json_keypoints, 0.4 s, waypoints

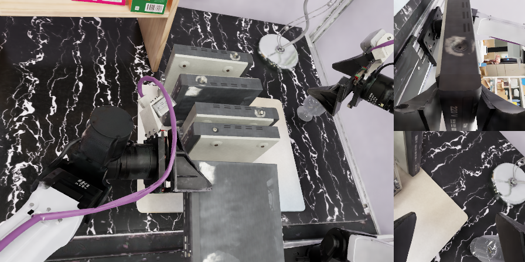R 359 -293 249, 78 48 -40, 60 -74 29, 87. L 150 19 200, 1 -99 -16, -24 -16 96, 33. Camera 5 202 697, 42 -33 -85, -14 -94 29
{"right": {"points": [264.9, -351.0, 296.8, 326.5, -253.7, 233.7, 391.1, -333.2, 264.7]}, "left": {"points": [149.1, 137.9, 219.2, 144.0, 15.3, 225.3, 156.9, 23.5, 175.0]}}

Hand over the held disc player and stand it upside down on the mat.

{"right": {"points": [264.4, -350.4, 296.9, 326.3, -253.5, 233.2, 391.3, -331.1, 268.4]}, "left": {"points": [149.5, 156.7, 339.9, 196.7, 46.2, 347.0, 200.2, 48.2, 327.4]}}
